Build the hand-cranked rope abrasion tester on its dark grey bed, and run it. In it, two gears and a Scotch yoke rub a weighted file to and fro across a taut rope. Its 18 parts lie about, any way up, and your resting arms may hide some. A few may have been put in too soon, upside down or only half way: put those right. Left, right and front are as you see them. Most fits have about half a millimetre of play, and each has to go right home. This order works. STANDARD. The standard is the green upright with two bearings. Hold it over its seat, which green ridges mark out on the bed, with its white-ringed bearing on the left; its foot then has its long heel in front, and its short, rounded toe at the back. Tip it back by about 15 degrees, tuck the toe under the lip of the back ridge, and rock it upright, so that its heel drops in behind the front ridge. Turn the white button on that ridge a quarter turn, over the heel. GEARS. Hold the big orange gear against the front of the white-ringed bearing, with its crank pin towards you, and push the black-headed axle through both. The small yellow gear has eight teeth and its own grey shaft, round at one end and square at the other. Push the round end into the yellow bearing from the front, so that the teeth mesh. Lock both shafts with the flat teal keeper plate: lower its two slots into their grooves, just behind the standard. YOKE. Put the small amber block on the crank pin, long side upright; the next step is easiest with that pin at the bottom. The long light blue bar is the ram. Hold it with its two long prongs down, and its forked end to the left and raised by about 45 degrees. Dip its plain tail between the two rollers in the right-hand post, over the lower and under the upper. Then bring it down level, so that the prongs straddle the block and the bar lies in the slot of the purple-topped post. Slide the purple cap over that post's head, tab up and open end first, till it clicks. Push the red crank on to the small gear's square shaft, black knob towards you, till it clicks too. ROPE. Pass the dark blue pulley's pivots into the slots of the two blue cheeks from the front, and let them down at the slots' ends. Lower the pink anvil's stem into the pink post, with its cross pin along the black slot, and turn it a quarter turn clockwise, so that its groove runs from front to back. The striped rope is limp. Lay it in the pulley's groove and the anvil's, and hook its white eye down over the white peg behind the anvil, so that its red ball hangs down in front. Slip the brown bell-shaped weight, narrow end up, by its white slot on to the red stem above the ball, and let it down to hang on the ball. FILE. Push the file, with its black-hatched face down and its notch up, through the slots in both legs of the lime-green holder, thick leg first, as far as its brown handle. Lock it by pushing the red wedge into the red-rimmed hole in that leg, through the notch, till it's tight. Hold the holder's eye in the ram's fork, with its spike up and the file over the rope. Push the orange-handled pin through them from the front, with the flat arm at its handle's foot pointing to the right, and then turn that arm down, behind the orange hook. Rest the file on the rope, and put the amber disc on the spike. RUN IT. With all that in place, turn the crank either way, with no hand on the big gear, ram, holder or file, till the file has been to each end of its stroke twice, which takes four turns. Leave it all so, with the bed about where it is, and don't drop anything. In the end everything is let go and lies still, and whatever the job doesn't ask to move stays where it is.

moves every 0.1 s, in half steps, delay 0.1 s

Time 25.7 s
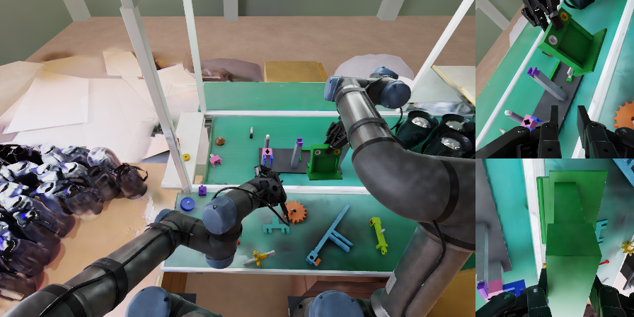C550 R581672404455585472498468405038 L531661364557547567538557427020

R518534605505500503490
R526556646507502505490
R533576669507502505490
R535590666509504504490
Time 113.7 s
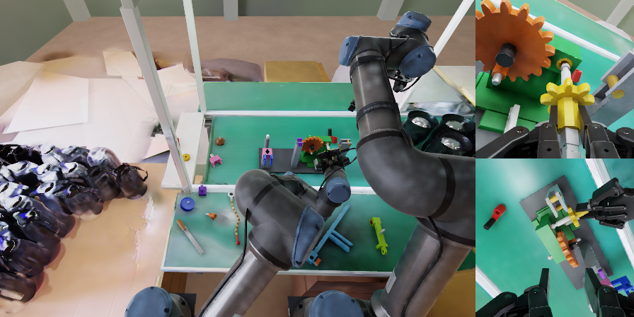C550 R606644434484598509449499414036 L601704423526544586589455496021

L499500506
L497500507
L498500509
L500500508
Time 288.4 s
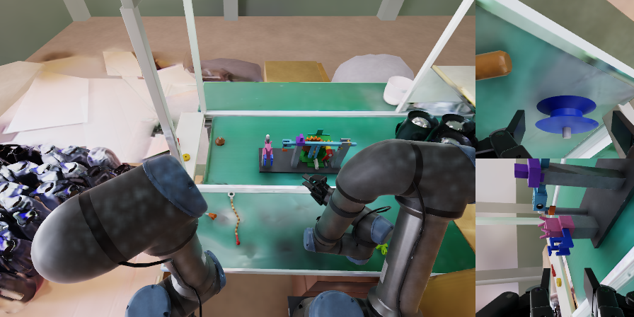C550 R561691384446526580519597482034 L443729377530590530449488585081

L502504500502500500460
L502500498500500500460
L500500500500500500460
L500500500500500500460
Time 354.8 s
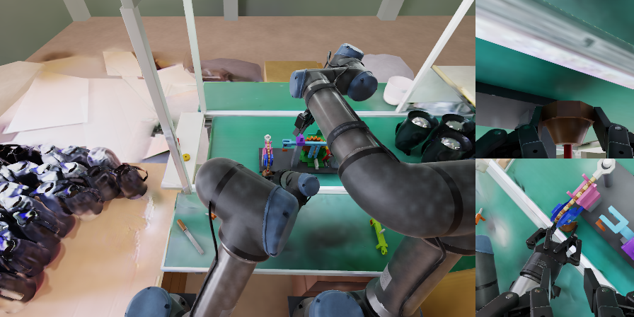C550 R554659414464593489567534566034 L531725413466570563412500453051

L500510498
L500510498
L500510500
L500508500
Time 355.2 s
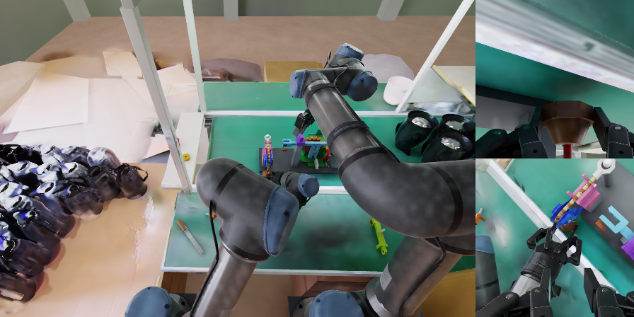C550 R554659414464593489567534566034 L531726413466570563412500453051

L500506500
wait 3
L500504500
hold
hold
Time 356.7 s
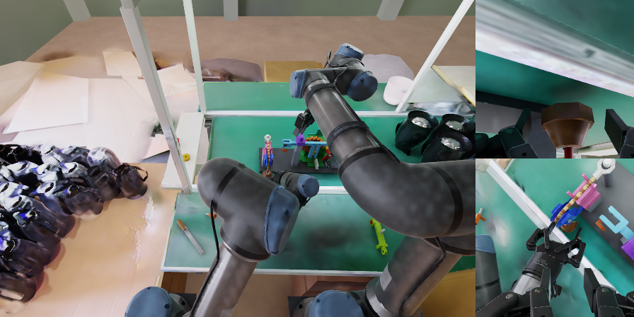C550 R554659414464593489567534566034 L531727413466570562412499453072

hold
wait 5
L506486489
L512474477
L522452459
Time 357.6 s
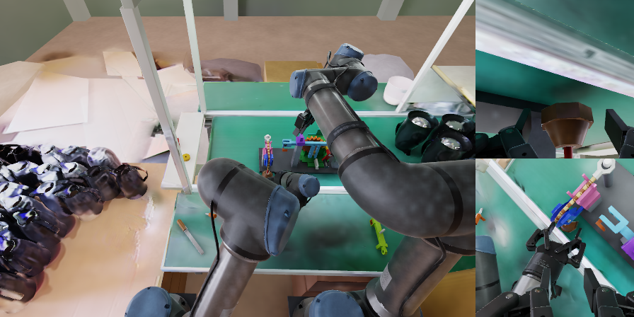C550 R554659414464593489567534566034 L532725411466570562412499453072

L527442452
L519456465
L507480484
hold
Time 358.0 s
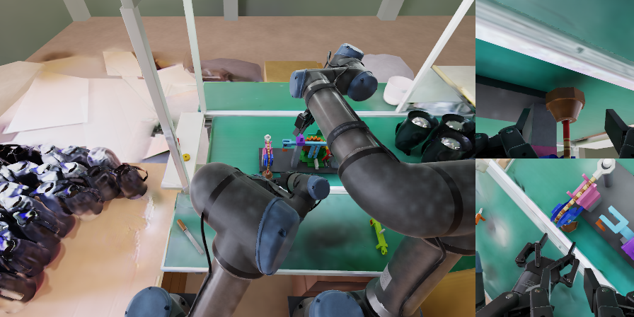C550 R554659414464593489567534566034 L536718405466570562412499453072

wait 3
L501488496503500493500
L506464478510496478500
L513430452517492456500
L517396425525486433500
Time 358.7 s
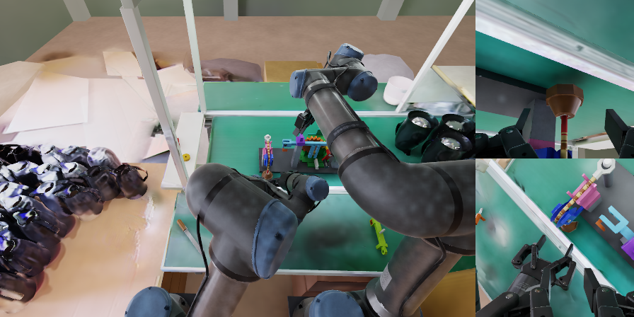C550 R554659414464593489567534566034 L537710399476571566415518450072

L518372400528486417500
L516356380527488404500
L508350363524492399500
L502356352520496400500
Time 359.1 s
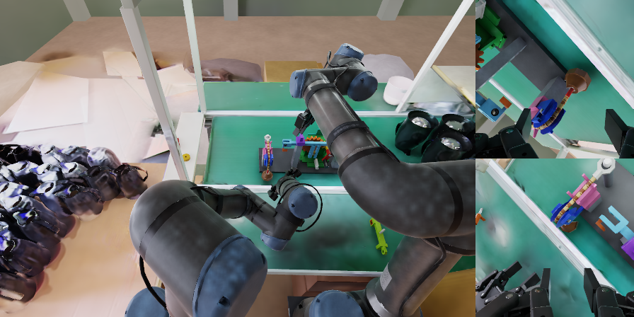C550 R554659414464593489567534566034 L539685378511563577445569452072

L494370352515498407500
L488392364510502420500
L487418388505504438500
L489448429504506460500
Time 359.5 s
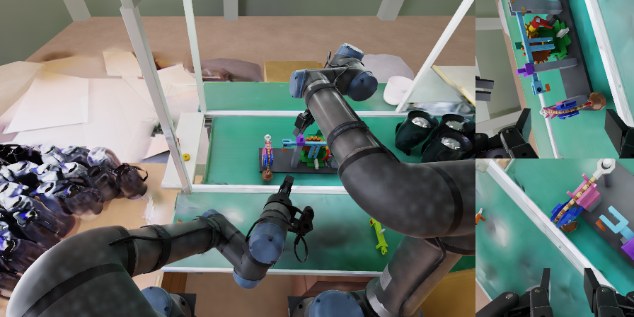C550 R554659414464593489567534566034 L537667356537547580481588457072

L495478466502502481500
L498496492
hold
hold
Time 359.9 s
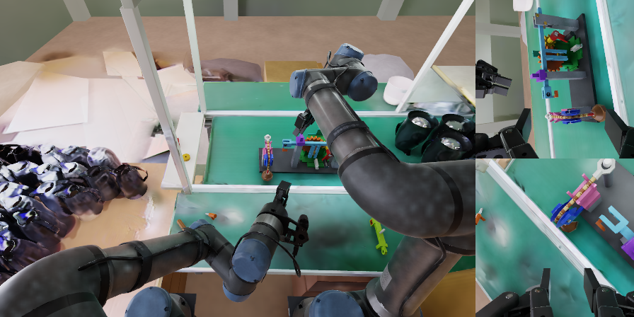C550 R554659414464593489567534566034 L536664352541543580488590458072

hold
R502500500500498500500
R508504498504494499500
R513506495508488500500
R521510492512484500500
R528512486514478499500
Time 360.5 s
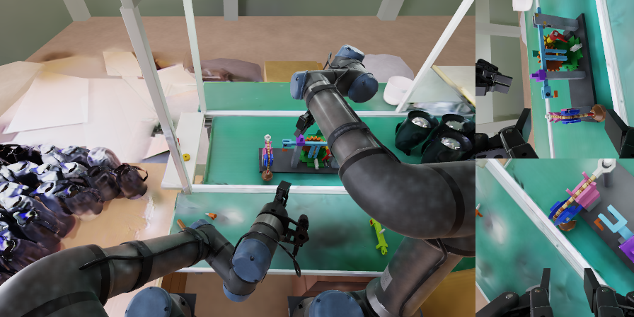C550 R556661413465593490563531571034 L536665352541543580488590458072

R535516482516472499500
R539518480520466498500
R544520476522464497500
R548524474524460497500
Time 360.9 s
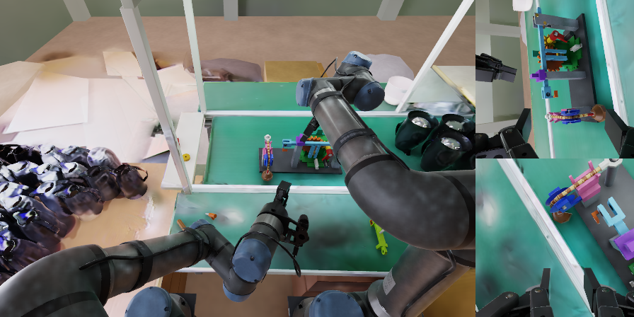C550 R563664410468594494548522585034 L536665352541543580488590458072

R551526469526458497500
R550528467525454495500
R551528463527452492500
R553530460525450491500
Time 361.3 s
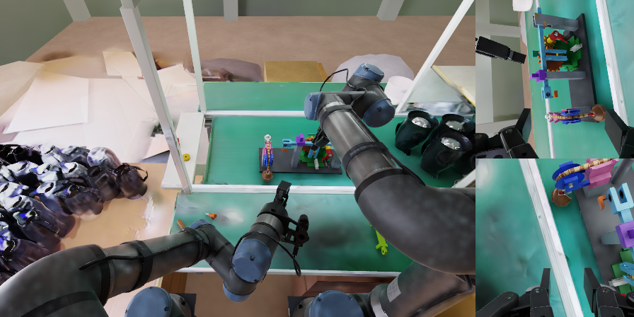C550 R572670404471596500523506597034 L536664352541543580488590458072

R555530458527450490500
R554532456524450489500
R552532454524450489500
R549532453522450487500
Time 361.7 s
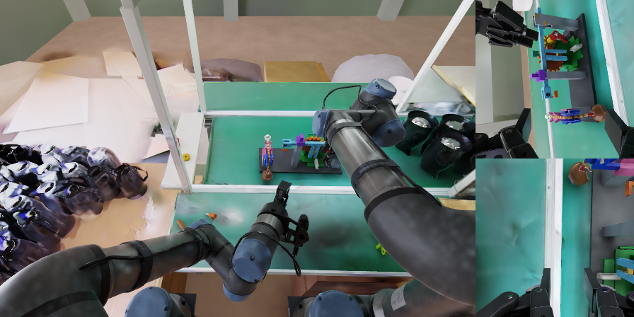C550 R583677395477597508487489599034 L536664352541543580488590458072

R545530454522452487500
R544528454519454486500
R540526455518458486500
R538526457516460487500
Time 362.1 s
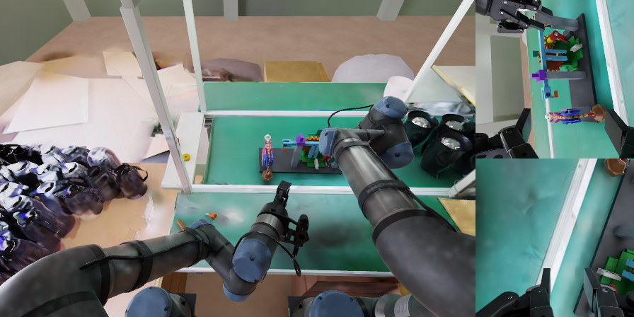C550 R591682387482598513459480589034 L536664352541543580488590458072

R533524460514464487500
R528522466512468489500
R522516471510472490500
R519514476509478492500
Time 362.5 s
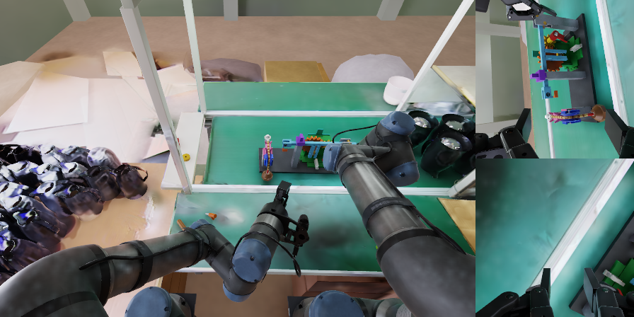C550 R595686381485597517443478579034 L536664352541543580488590458072

R514510481505484493500
R508506488503490495500
R503500495
hold
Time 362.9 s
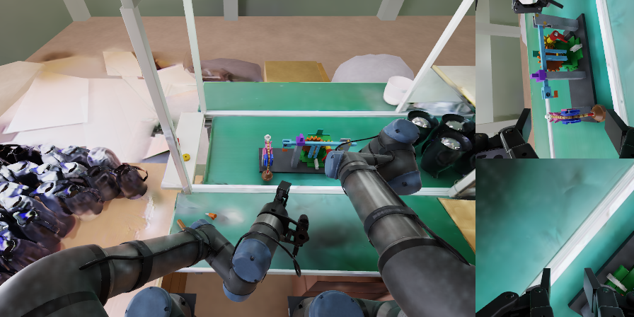C550 R597687379488598518436478573034 L536664352541543580488590458072

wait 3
R504502499
R513508495502494500500
R526516486503488495500
R539526480505482493500
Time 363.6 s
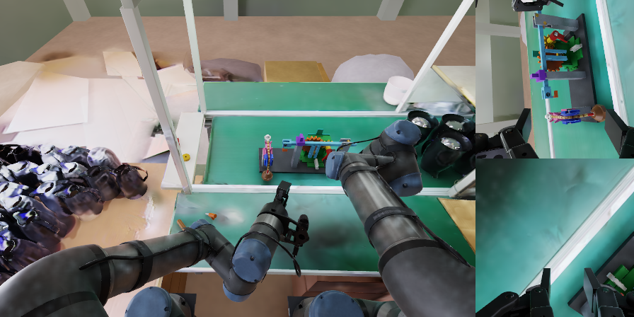C550 R599688378488597519433478571034 L536664352541543580488590458072

R551532471506478489500
R562538465508472488500
R566542455507468486500
R571546450507466484500
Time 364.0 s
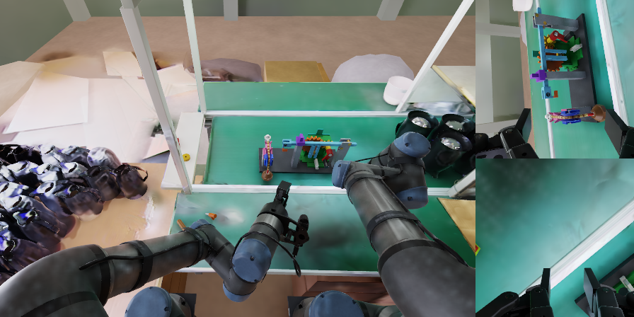C550 R609694372492597521421480558034 L536664352541543580488590458072

R570546444507466482500
R571548438505464483500
R566546435505464483500
R562544434502464481500
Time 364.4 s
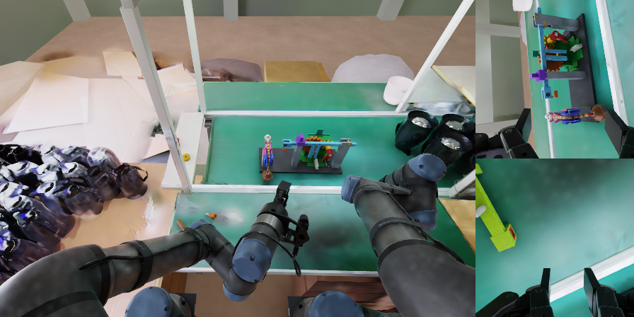C550 R622702362497597524408488538034 L536664352541543580488590458072

R556540433502466481500
R548536437501470484500
R539532443501474485500
R531526453500478488500
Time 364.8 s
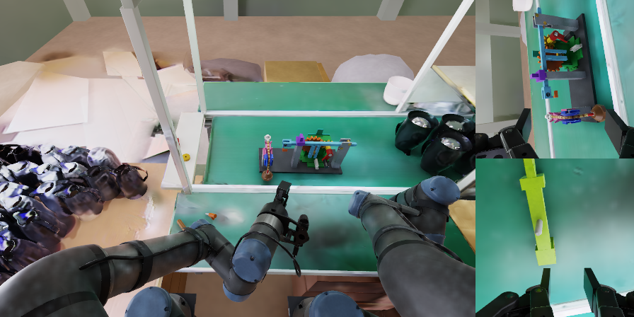C550 R631709350503597525402498519034 L536664352541543580488590458072

R523520463500484492500
R514512477499490496500
R506506489
hold
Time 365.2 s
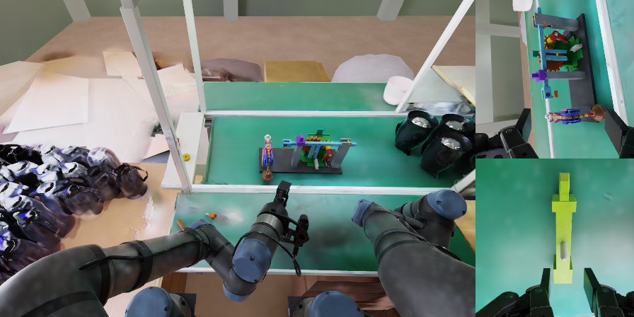C550 R634711345505597525401502511034 L536664352541543580488590458072

hold
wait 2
R500512502500500500506
R501524504500500500506
R501534506500502500506
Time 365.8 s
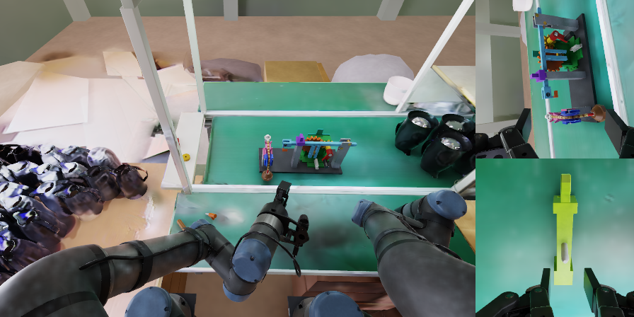C550 R634714346505597525401502511039 L536664352541543580488590458072

R501534506
R501534506
R501530506500500502500
R501530506
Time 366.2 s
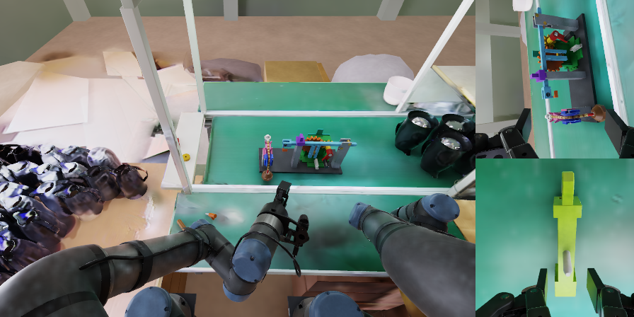C550 R635719347505597525401502512040 L536664352541543580488590458072

R502530508
R502532508
R500532508
R499524506
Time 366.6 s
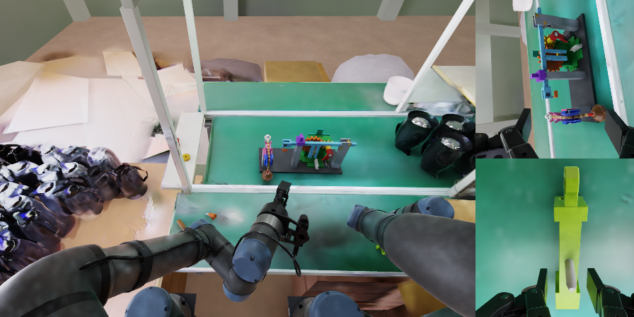C550 R635724348504597525401501512040 L536664352541543580488590458072

R499514504500500500460
R498504500500500500460
R498502500500500500461
R498500500500500500476
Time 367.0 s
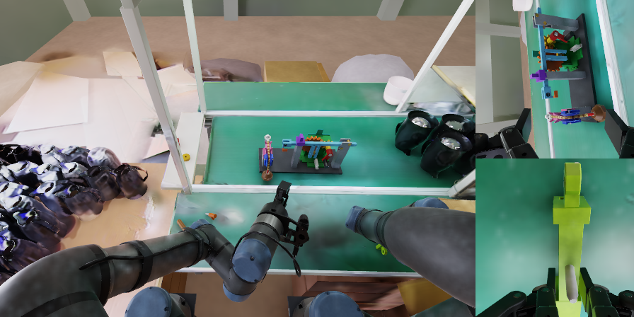C550 R635726348504597525401501512019 L536664352541543580488590458072

R500500500500500500481
R500500500500500500481
R500500500500500500481
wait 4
R500474500
R500446500
R496436511501510504490
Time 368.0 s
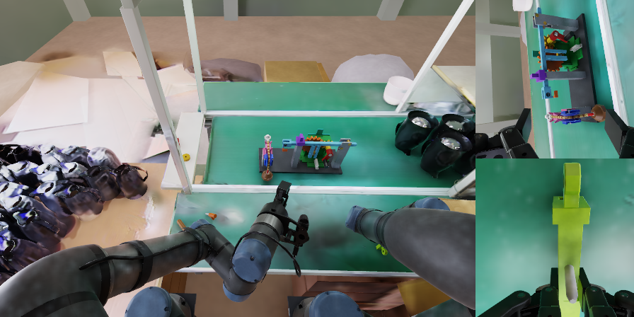C550 R635722348504597525401501512019 L536664352541543580488590458072

R492450520500522508490
R486466530500536512490
R486466532501540514490
R484468532501544514490
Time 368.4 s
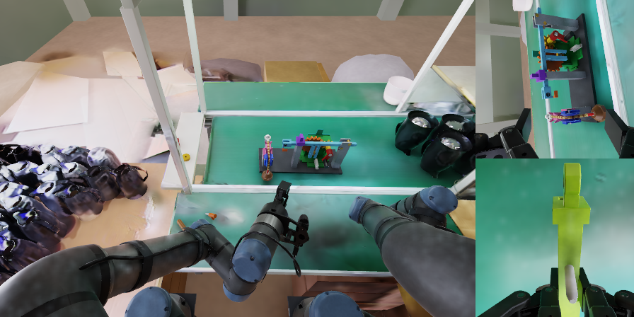C550 R633715352502597524405495530019 L536664352541543580488590458072

R482466532501542516490
R480466533501544514490
R480466531501542516490
R480466531499544515490
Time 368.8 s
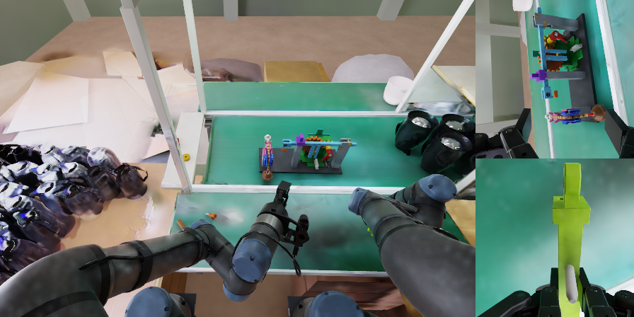C550 R629709358499597524419485557019 L536664352541543580488590458072

R479466529499542515490
R479464529499542515490
R479462527499542515490
R477462525499544515490
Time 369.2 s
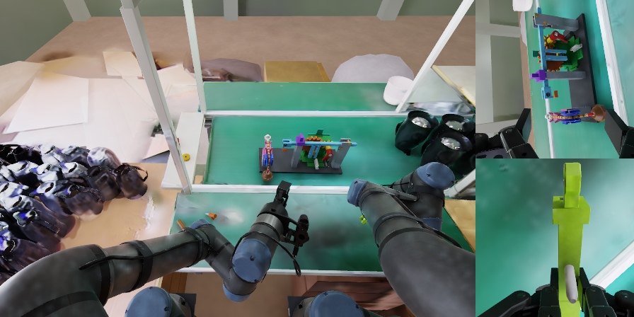C550 R625703363496597523439479577019 L536664352541543580488590458072

R475462526497544515490
R474462524497542515490
R476462523497542515490
R474462522497542515490
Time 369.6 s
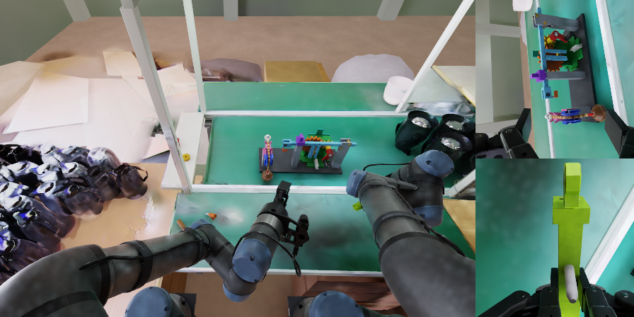C550 R621697366494597523461477589019 L536664352541543580488590458072

R474462522497544515490
R474460520497544513490
R473458518497544513490
R473458516495542513490
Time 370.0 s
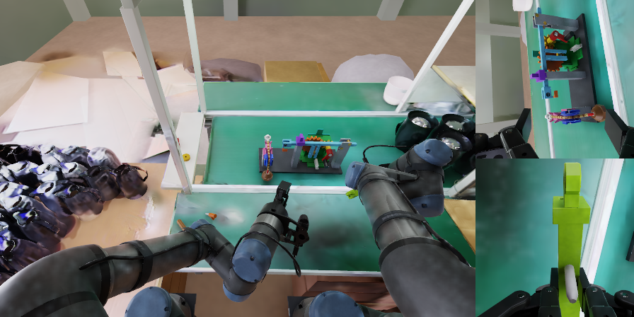C550 R616690370491597522492477597019 L536664352541543580488590458072

R471458516495542515490
R482474512498528509490
R491486506499512504490
hold
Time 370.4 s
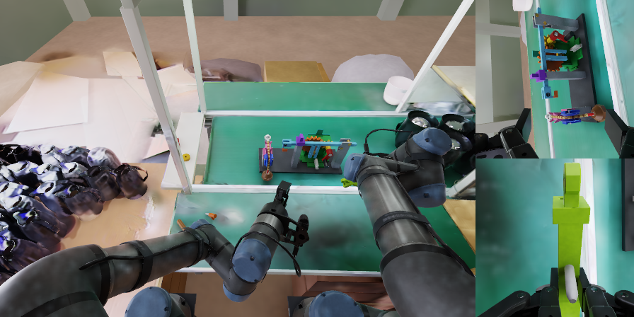C550 R613686371490597522508479597019 L536664352541543580488590458072

hold
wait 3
R500496502
R500494502
R502496500
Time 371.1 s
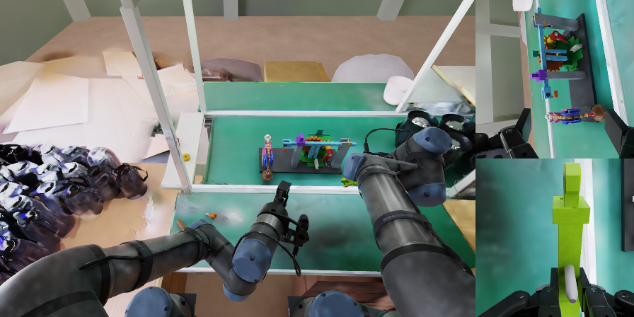C550 R613685371489597521508479598019 L536664352541543580488590458072

hold
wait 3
L497504505499500504500
L487514517496500511500
L470530535494498520500
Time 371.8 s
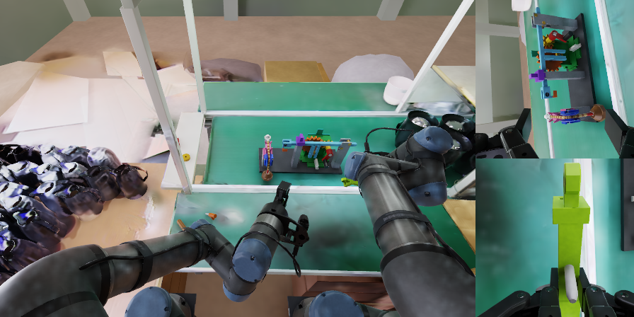C550 R613685371489597521508479598019 L535667354539546580484589457072

L449546551492494528500
L429564562487494537500
L408580570481494547500
L388592570474496550500
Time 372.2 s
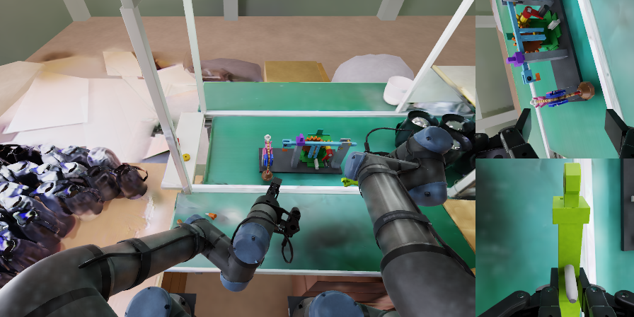C550 R613685371489597521508479598019 L524677363526559577468580450072

L370596564468496552500
L351602552460500551500
L340602536453502549500
L332604517446504544500
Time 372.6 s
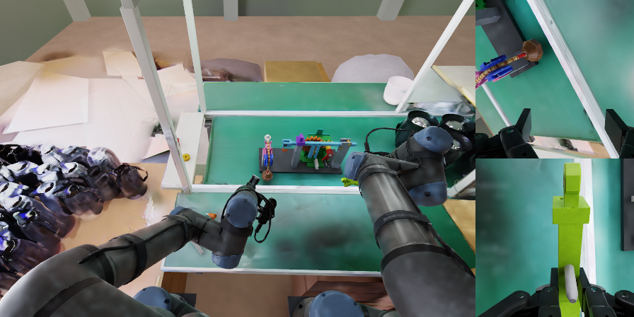C550 R613685371489597521508479598019 L499696373503580560446551433072

L331600492442506537500
L334592469438508527500
L344582447436510515500
L359568429436510505500
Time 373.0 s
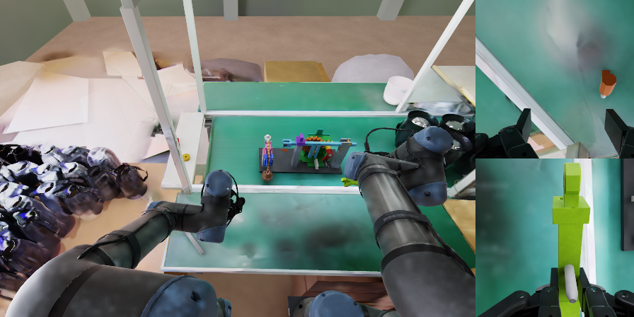C550 R613685371489597521508479598019 L469713368488596525436512424072

L376556416438510495500
L395544408442510488500
L416532403447508480500
L435520405454508475500
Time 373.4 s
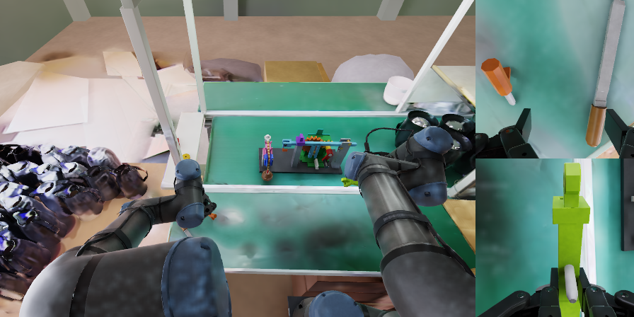C550 R613685371489597521508479598019 L448723349496599484430486430072

L453508412461506469500
L468500423467504470500
L480496435473502471500
L487494448481500475500
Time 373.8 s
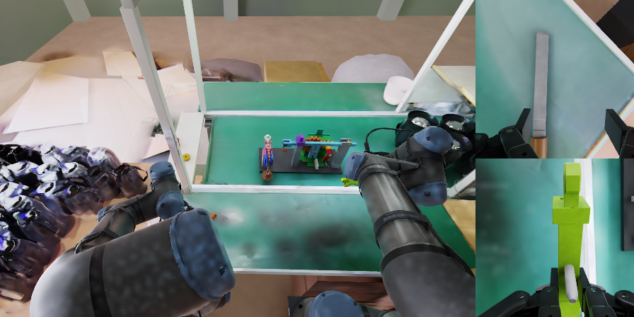C550 R613685371489597521508479598019 L442724336511593466426485434072

L492494461488500480500
L495494477494500489500
L498496492
hold
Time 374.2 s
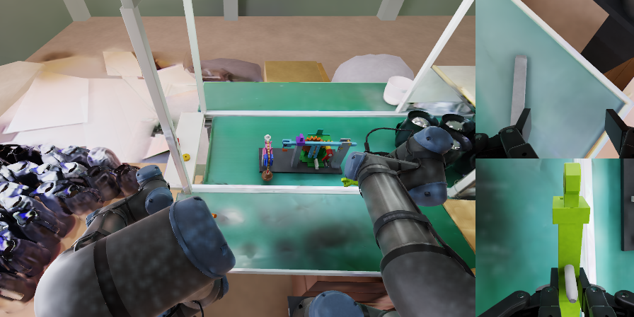C550 R613685371489597521508479598019 L442723331520590460425488435072

hold
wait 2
L497494515499500496500
L486482548493500487500
L473470594486500474500
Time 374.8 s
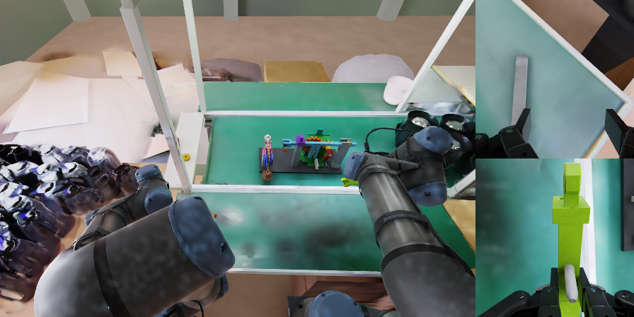C550 R613685371489597521508479598019 L440721336524588458424490435072

L461470627481498467500
L459478637480498465500
L464490620483496469500
L474498583489498478500
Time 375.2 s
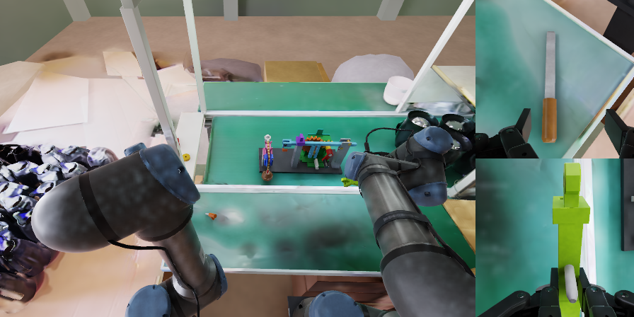C550 R613685371489597521508479598019 L433717359541576450424498435072

L487502537496498489500
L498502509
hold
hold
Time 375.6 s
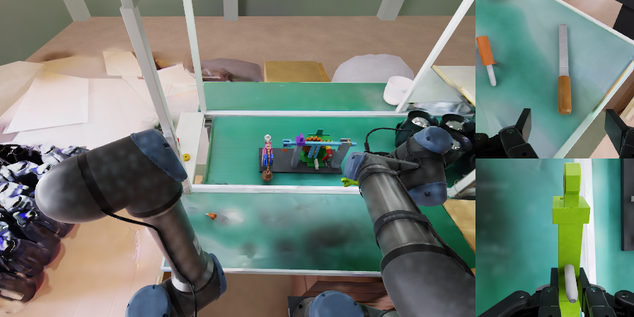C550 R613685371489597521508479598019 L432717362544574449424500435072

hold
L505510493500500500469
L512518487500500502469
L515524483500500502470
L517522482500500502486
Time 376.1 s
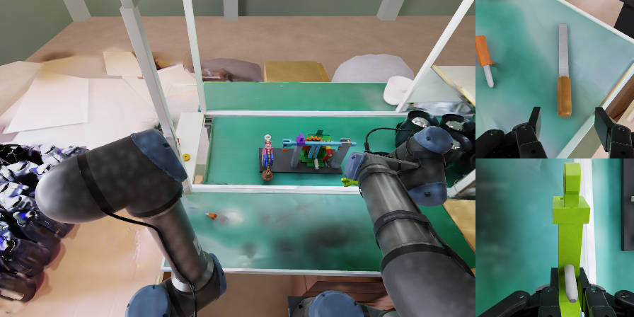C550 R613685371489597521508479598019 L434720360543574449424499435040

L515522483
L516520487
L514520487
L514520487
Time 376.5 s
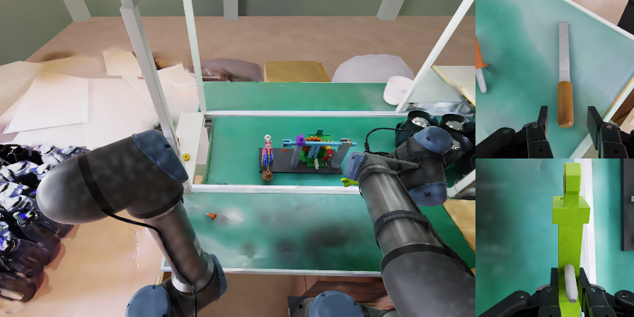C550 R613685371489597521508479598019 L437724357543575449424499435040

L513522485
L512520487
L512518487
L510514490
